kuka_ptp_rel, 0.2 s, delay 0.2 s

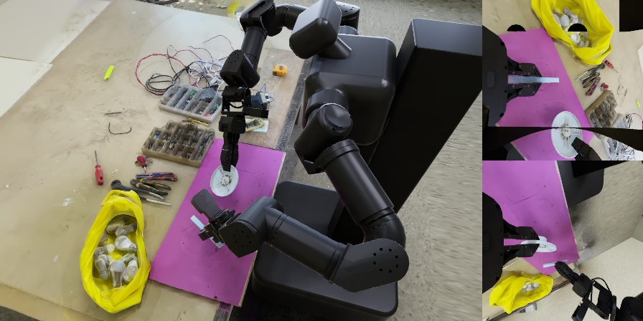R joints -84 -35 108 -122 -9 10 32, 274 142 134, -10 67 -74, 44 69 57, 9. L joints 67 48 57 -144 48 55 -22, 271 368 89, 45 -25 -86, -48 -88 0, 15. Camera 30 816 995, 19 -63 -75, -96 -29 0

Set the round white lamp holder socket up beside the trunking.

R: PTP_REL {A1 2.44, A2 -2.86, A3 -1.43, A4 -0.49, A5 -5.10, A6 0.20, A7 -2.16}
R: GRIP(0.0)
L: PTP_REL {A1 1.09, A2 2.45, A3 -0.47, A4 1.22, A5 -2.57, A6 -3.09, A7 -3.08}
L: GRIP(0.0)
